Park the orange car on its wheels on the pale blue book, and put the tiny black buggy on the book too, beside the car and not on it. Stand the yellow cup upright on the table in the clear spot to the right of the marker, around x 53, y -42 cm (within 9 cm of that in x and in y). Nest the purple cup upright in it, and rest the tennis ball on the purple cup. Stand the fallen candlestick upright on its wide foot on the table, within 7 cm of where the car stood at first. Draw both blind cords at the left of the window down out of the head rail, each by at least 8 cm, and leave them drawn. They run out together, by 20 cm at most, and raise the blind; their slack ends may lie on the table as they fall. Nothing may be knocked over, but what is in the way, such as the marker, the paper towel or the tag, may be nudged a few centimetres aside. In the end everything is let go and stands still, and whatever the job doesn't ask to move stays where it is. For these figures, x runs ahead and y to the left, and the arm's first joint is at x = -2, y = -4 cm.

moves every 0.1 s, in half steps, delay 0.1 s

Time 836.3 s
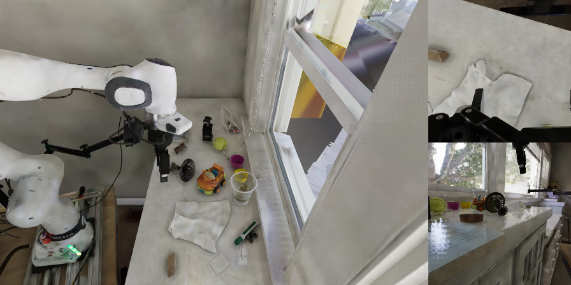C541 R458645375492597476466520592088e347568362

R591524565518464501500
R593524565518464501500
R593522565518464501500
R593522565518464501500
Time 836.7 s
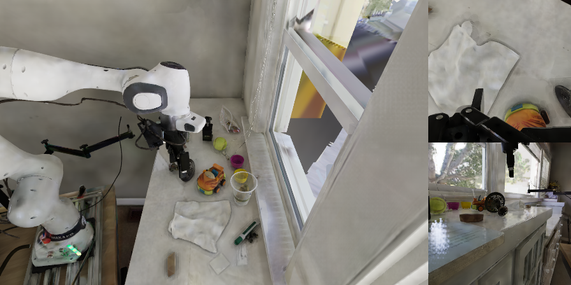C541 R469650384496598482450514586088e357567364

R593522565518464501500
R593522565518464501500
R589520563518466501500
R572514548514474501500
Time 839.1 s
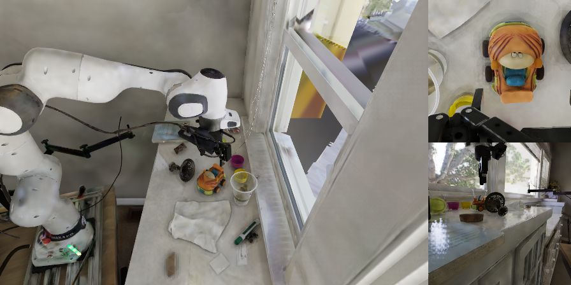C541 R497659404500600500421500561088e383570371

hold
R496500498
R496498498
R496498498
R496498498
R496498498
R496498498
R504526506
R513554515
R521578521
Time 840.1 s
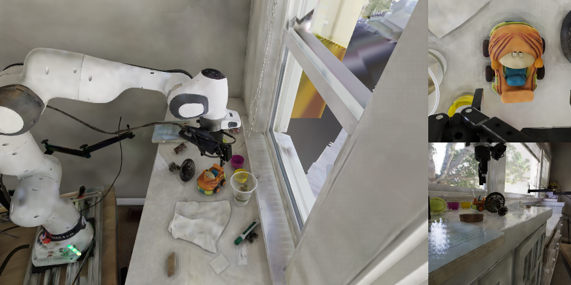C541 R497659404499600500421499561088e384571372

R521596519
R519606515
R512594509
R506576506
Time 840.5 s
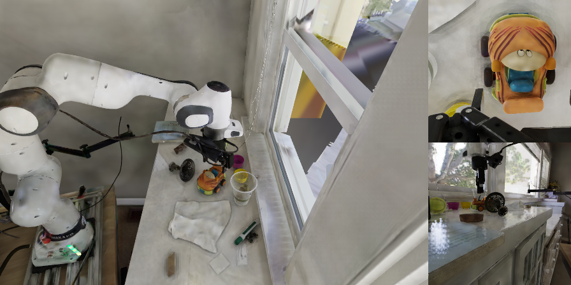C541 R499672406497600499420498561088e389573374

R504552504502500494500
R502536504502500494500
R502524504502500494500
R502518504502500494500
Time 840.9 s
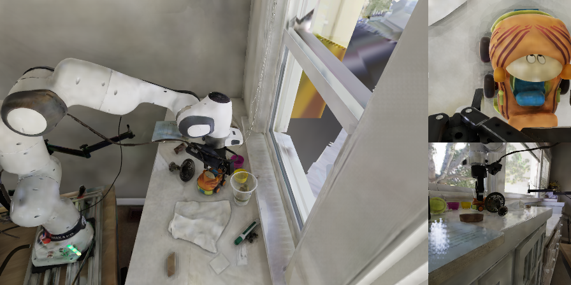C541 R499679406497600499420498561088e392574375

R502514504502500494460
R502512504502500494460
R502512504502500494460
R502510504502500494460
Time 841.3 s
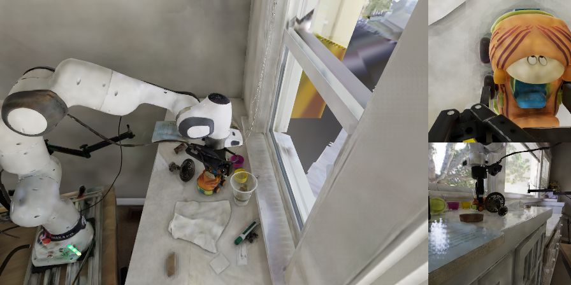C541 R499680406497600499420499561071e392574375

R502510504502500494460
R500510502502500496460
R496512500500500496460
R494512496500500498460
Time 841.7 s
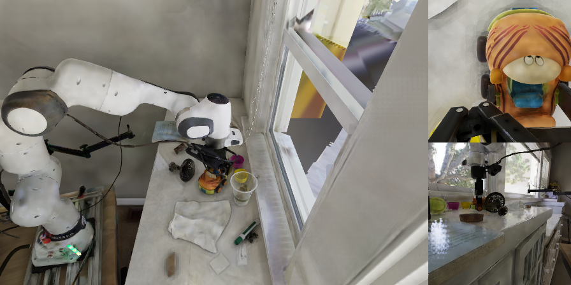C541 R500680407499600500420499561065e392574375

R494512496
R494512496
R494512496
R494512496
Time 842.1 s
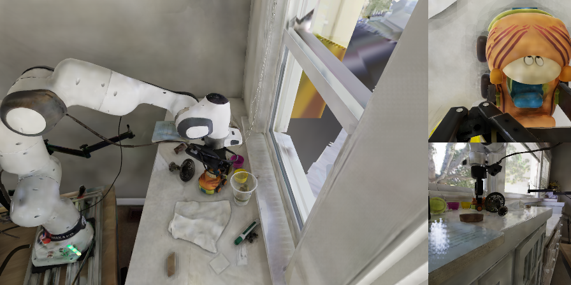C541 R500680407500600500420500561065e391574375

R490478499500498500490
R484444503500496500490
R473402519500488500490
R460362532500480502490
R452336548498476502490
R460370536498482502490
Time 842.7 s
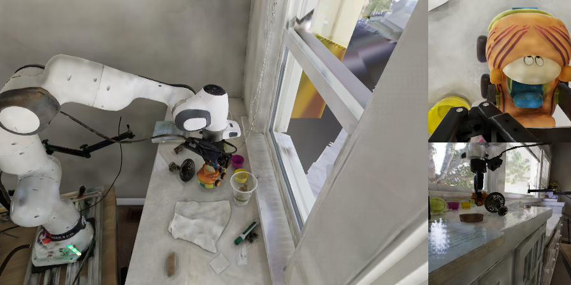C541 R498671410500600501417500556065e388572374

R460374540498480502490
R451390552496476502490
R442390571496470504490
R436410581496472504490
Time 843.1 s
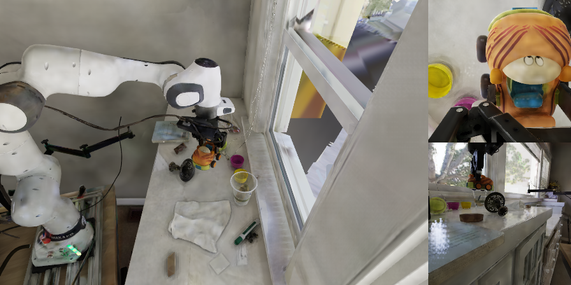C541 R492654419501600502411500546065e381570373

R436432581496474502490
R438452575496478502490
R456466546496484502490
R456476544496486502490
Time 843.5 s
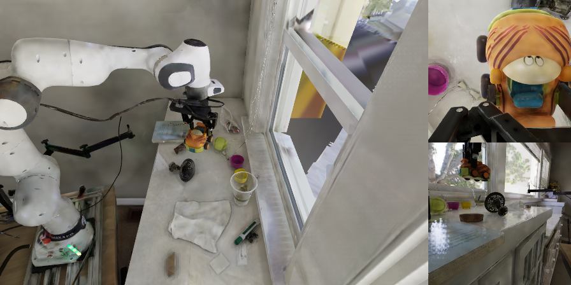C541 R483646433501600502406500534065e378569374

R456480548496486502490
R447484559496484502490
R454484548496488502490
R451490550496488502490
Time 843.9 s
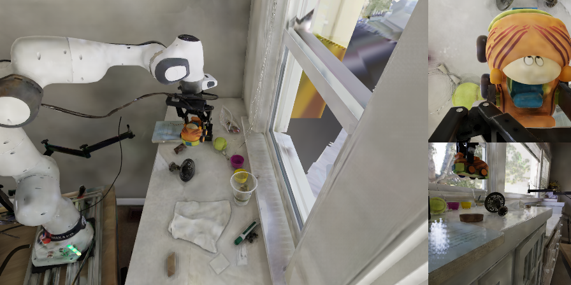C541 R478646442501600502404500526065e377569375

R451496552496488502490
R447502559496486502490
R458500548496490502490
R459506552496490502490
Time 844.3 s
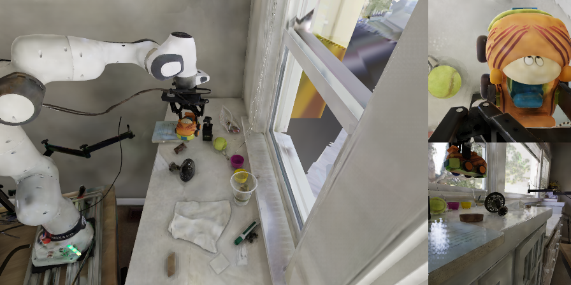C541 R471647451500600502402500518065e376569377

R461512556496490500490
R459518566496488500490
R469514555498492498490
R469516557498492498490
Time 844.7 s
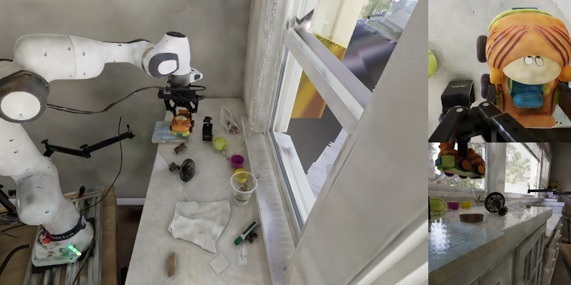C541 R463650460499600501401499510065e376570379

R469518559498490498490
R467520564498490498490
R473516555498492496490
R477514549496494496490
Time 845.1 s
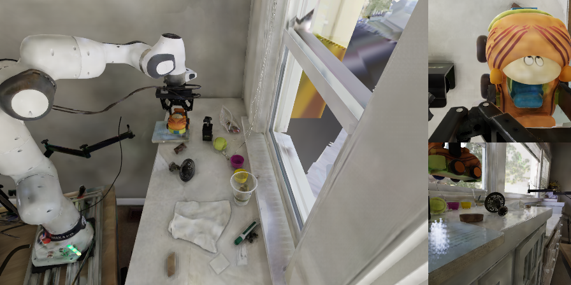C541 R457654469498600501400498503065e377570381

R484510541496494496490
R488508535496496496490
R492504534496498496490
R496500530496498494490
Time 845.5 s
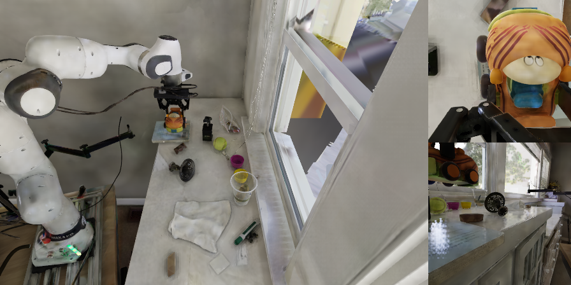C541 R453657475497600501400497498065e378571383

R499498526496500494490
R501494522
R503494522498502496490
R505492520498500496490
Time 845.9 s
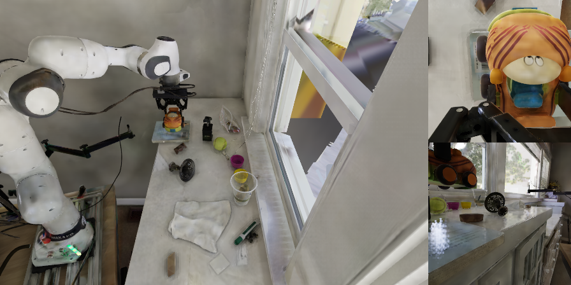C541 R450659478498600501400498495065e379571384

R505494522
R507492518
R509490514
R511488511498502496490
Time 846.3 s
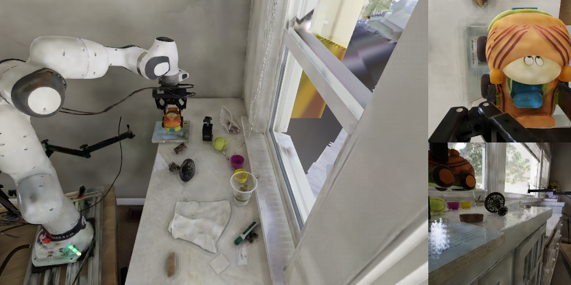C541 R449660480498600501400498494065e379572385

R514486509498504496490
R510488506
R506492504
R500496500
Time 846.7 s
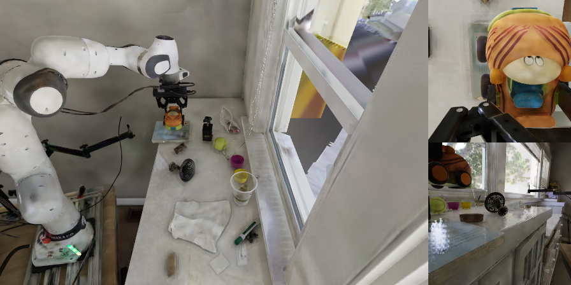C541 R451658481500600501400500495065e380572386

hold
R496500494
R496500494
R496498496
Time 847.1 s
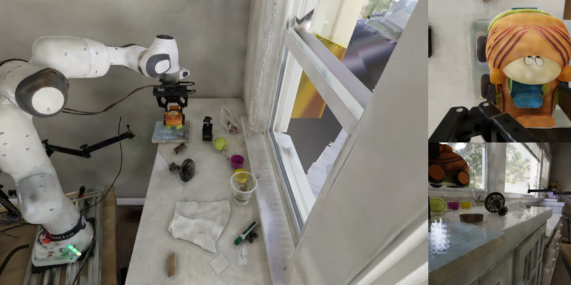C541 R451658482500600501400500496065e380572386

R498498496
hold
hold
hold
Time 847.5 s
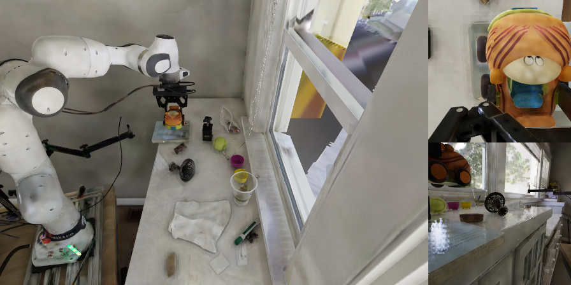C541 R451658481499600500400499496065e380572386

R499522518500498500490
R500546538
R500552544
R501568558502498498490
R505574566
R507558556504498496490
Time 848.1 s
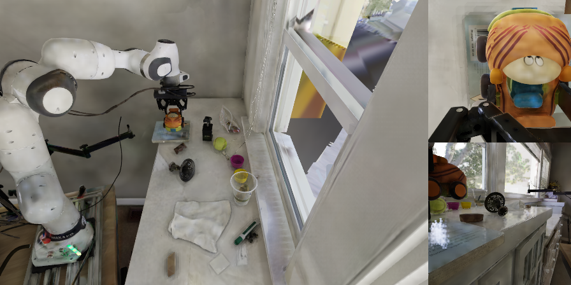C541 R449665486499600498400499495065e383574390

R508554544
R508548534
R509538524
R507530518
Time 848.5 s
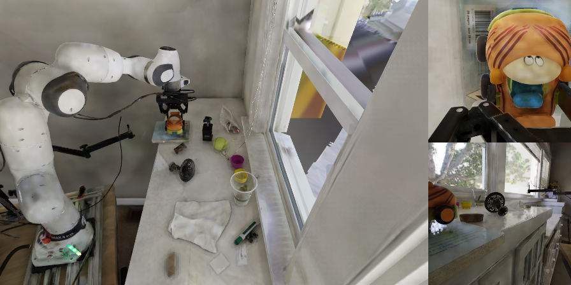C541 R449674491499600498400499494065e387577394

R507520514
R505514510
R505510510504500498523
R504508508504500498523
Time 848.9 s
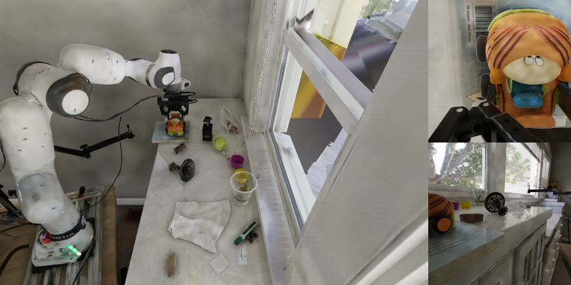C541 R449676492499600498400499494065e388578395

R504508508504500498523
R504508508504500498517
R504508508504500498508
R504508508
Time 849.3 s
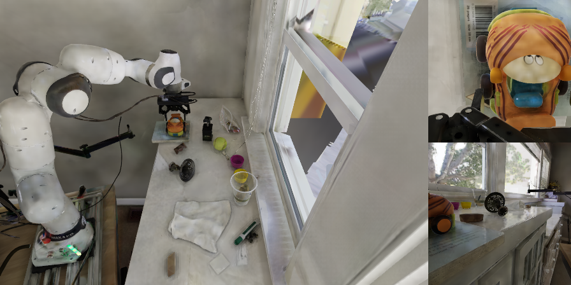C541 R450676492499600498400499494088e388578395

R504508508
R502508504
R500506502
hold
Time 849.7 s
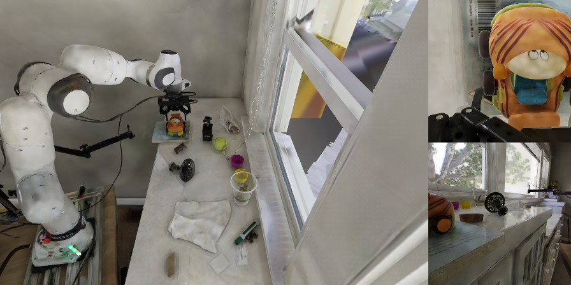C541 R450677493499600500400499494088e389578395

hold
R498500496
R496456496
R496410494
R516390469500504498493
R531382441498508500493
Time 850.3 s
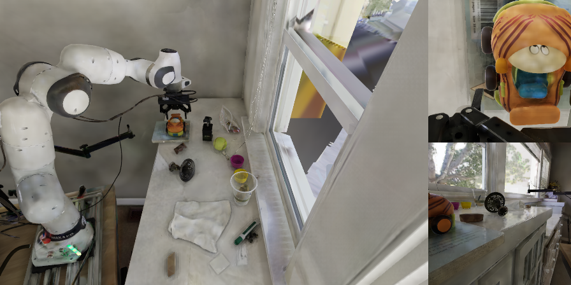C541 R451673494501600501400501494087e388578394

R544406420498510500484
R553434409496512502490
R551454410498510504492
R546466412498510506491
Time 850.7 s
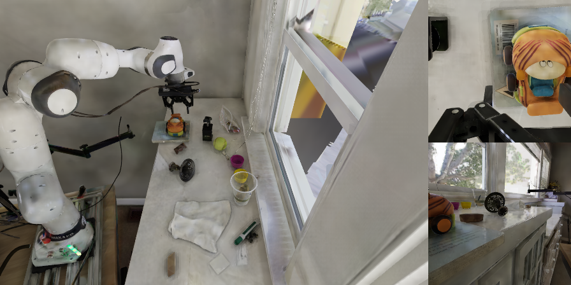C541 R459660485504600500400504500070e385575390

R545468412498510506491
R541466412498508504492
R541464412500508504491
R539462412500508504490
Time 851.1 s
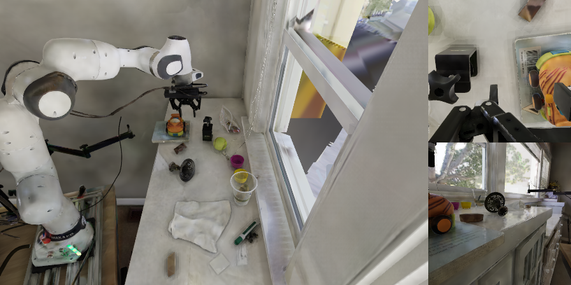C541 R469657474505600499400505507060e385574387

R537464412500508504493
R537468410500508504492
R537474410500508504492
R537478412500508506493
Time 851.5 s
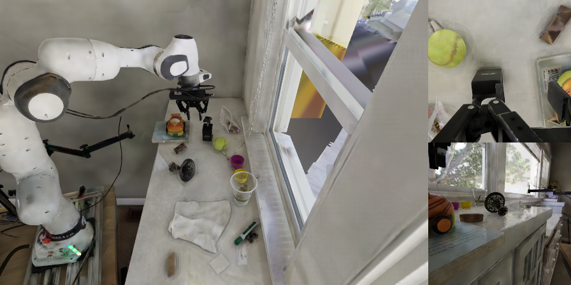C541 R478653463507600499401507514047e385573384

R539484412500508506494
R541488412500510504494
R540490414500508504494
R542496416500508504500
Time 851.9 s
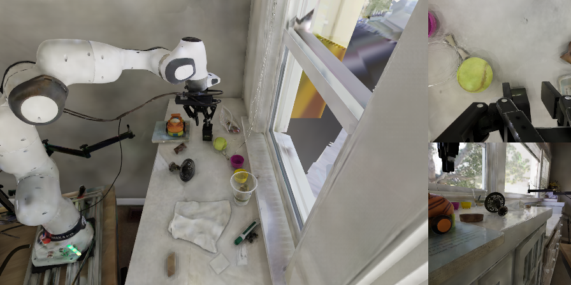C541 R486652451508600498402508520037e385573381

R544500416502508502500
R544504420502508502500
R548510422502508502493
R552516425502508500493
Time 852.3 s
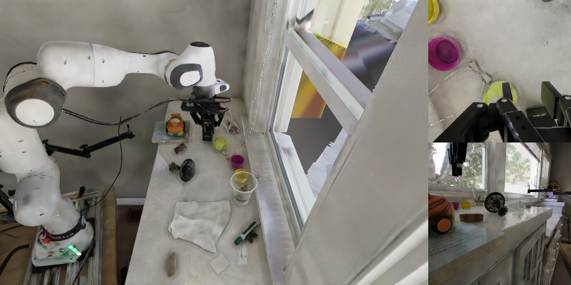C541 R494652439508600496404508527037e387573379

R556520427502508500495
R560522427502508500500
R562522427502508500500
R559520433502506500500
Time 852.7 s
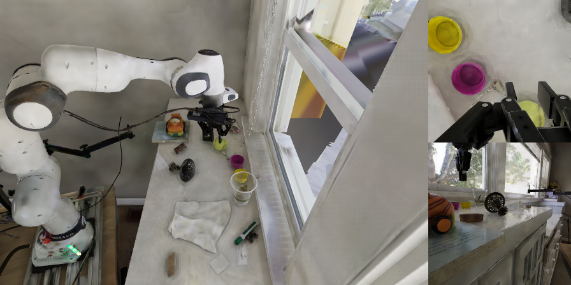C541 R502655427508600496406509533030e389573378

R546512452
R542508460502502500493
R540504468502502500493
R538504470502502500495
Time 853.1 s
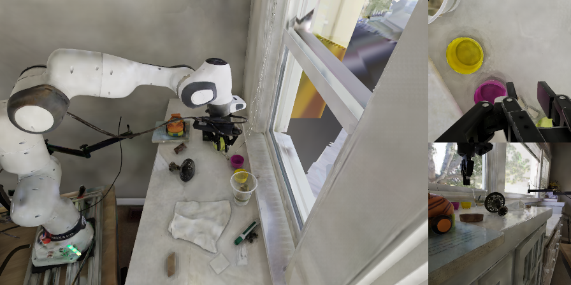C541 R507658419509600495408510537026e392574377

R535504472
R533502476
R529502479502498500500
R527500483
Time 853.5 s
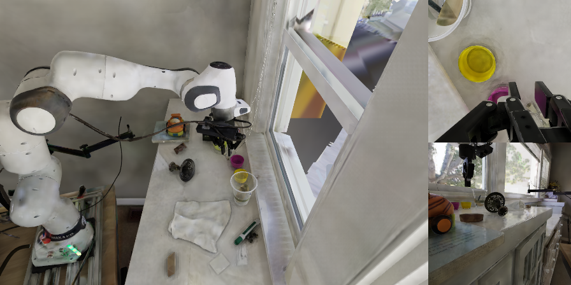C541 R511659415509599495409510540024e393575377

R525500483502498500500
R525500483
R525500483502498500500
R521498487
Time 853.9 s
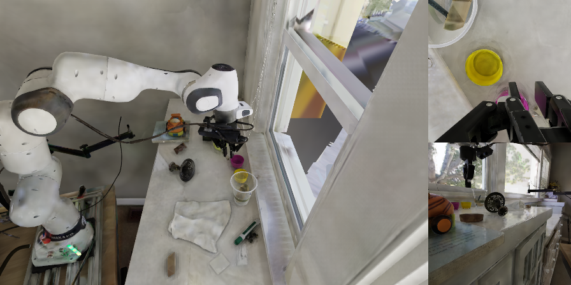C541 R513660413509599495409511541024e394575377

R518498493
R514496497
R514496497
R512496497
R512496497
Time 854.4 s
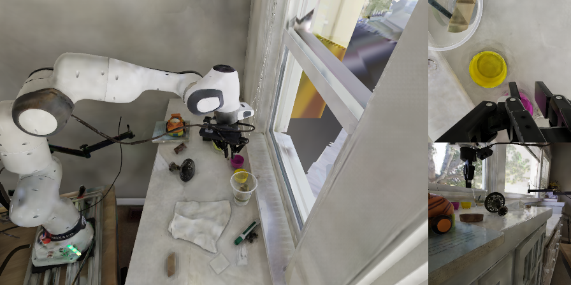C541 R514660412510599495409511541024e395576376

R510496497
R506498498
hold
hold
